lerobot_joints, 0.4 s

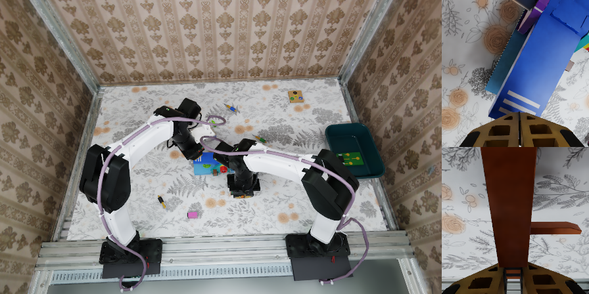R joints 48 102 69 -63 -8 49, 164 -69 66, -17 0 -99, 2 -100 -1, 12. L joints -33 106 83 -59 11 27, 308 88 107, 2 -24 -97, -84 -53 11, 0. Camera -138 -9 939, 49 1 -87, -3 -100 -2
{"right_j1.pos": 48.5, "right_j2.pos": 101.7, "right_j3.pos": 68.6, "right_j4.pos": -62.8, "right_j5.pos": -7.9, "right_j6.pos": 48.6, "right_grip.pos": 13, "left_j1.pos": -33.1, "left_j2.pos": 105.6, "left_j3.pos": 83.3, "left_j4.pos": -58.7, "left_j5.pos": 11.3, "left_j6.pos": 26.8, "left_grip.pos": 0}

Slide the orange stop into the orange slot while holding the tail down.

{"right_j1.pos": 47.0, "right_j2.pos": 105.3, "right_j3.pos": 70.3, "right_j4.pos": -61.0, "right_j5.pos": -8.0, "right_j6.pos": 46.2, "right_grip.pos": 0, "left_j1.pos": -33.0, "left_j2.pos": 105.8, "left_j3.pos": 83.2, "left_j4.pos": -59.0, "left_j5.pos": 11.4, "left_j6.pos": 27.3, "left_grip.pos": 0}
